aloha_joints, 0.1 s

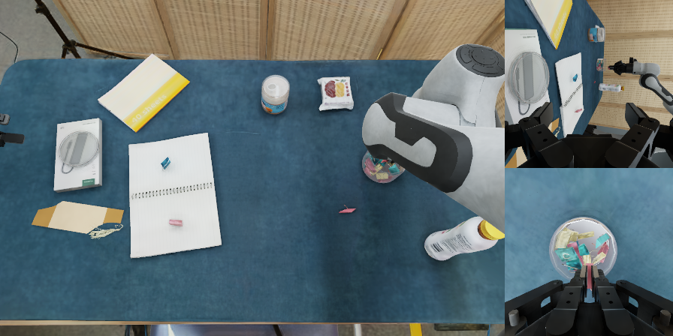R joints 2 19 -7 -122 4 141 1, 572 -301 109, 0 1 -100, -81 -59 0, 5. L joints 39 65 16 -55 -64 58 2, 551 536 158, 7 -96 -26, 2 -26 97, 85. Camera 234 -14 824, 37 3 -93, 7 -100 -1
[0.681, 1.138, 0.281, -0.954, -1.120, 1.015, 0.043, 1.00, 0.030, 0.335, -0.122, -2.129, 0.075, 2.458, 0.017, 0.06]

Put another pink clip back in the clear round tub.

[0.681, 1.138, 0.281, -0.954, -1.120, 1.015, 0.043, 1.00, 0.021, 0.368, -0.137, -2.055, 0.073, 2.418, 0.042, 0.00]
